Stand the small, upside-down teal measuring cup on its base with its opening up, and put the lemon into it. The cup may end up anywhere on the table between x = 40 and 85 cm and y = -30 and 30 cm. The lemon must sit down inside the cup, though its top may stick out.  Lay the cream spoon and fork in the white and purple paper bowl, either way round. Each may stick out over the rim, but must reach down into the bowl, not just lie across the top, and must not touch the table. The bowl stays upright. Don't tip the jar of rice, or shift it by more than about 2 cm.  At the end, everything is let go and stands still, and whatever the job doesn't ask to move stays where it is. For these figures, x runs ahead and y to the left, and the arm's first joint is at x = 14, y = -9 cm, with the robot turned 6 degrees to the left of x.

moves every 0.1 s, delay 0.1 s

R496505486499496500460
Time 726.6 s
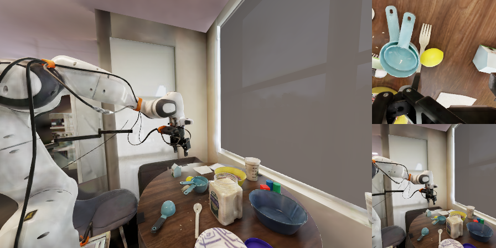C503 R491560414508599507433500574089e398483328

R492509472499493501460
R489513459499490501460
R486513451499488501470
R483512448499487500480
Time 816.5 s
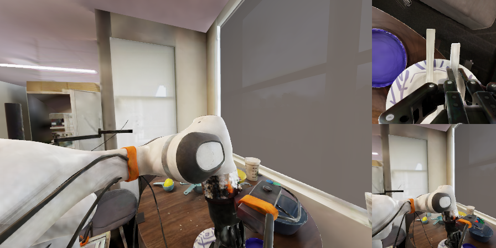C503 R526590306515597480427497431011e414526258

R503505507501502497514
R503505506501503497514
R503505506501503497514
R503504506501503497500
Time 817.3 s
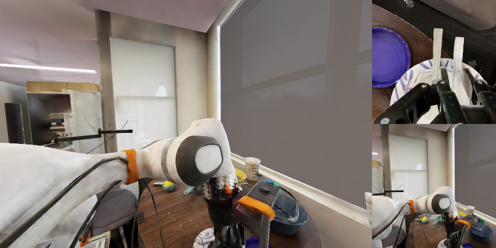C503 R527592308517597481426500432025e414526258

hold
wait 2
R500487499
R500474499
R497454502500500500537
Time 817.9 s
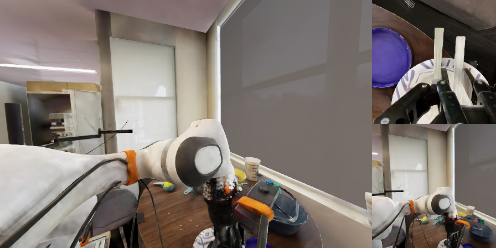C503 R527591308518596481426501433025e414526258

R493438505500500501537
R489428506499500503533e496473516
R488425506498500504524e498470519
R490445502498499504514
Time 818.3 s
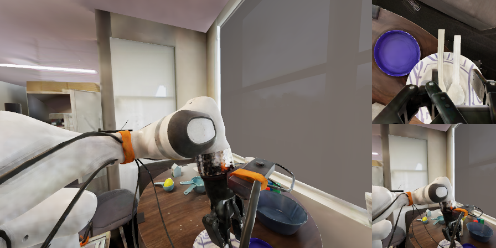C503 R526573311521596483425505434058e413523260

R493466498497498505500
R494485496498498505500
R494494494498498506500
R494495495499498505500
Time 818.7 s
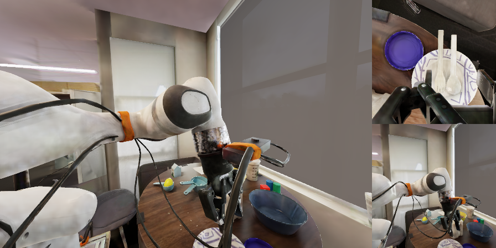C503 R526566312521596481425504434063e412519262

R495495495499498505500
R497494496500498504500
R498495498500499503500
R499496500
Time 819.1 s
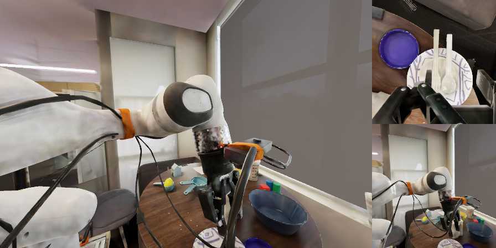C503 R524565310518597481426501433063e412518263

R500498502
R500499502
hold
hold
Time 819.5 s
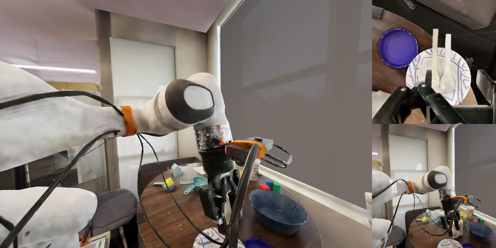C503 R524565311517597481426500433063e413517263

hold
hold
hold
hold
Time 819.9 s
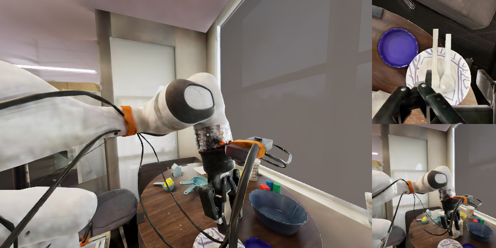C503 R524565311517597481426500433063e413517263

hold
hold
hold
hold
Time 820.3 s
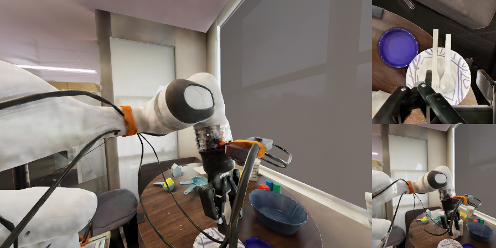C503 R524565311517597481426500433063e413517263

hold
hold
hold
hold
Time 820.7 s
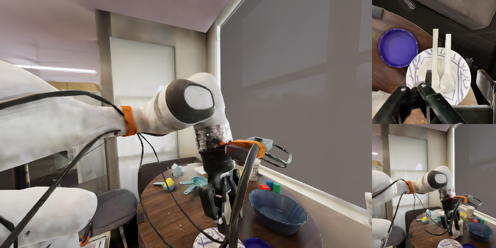C503 R524565311517597481426500433063e413517263

done
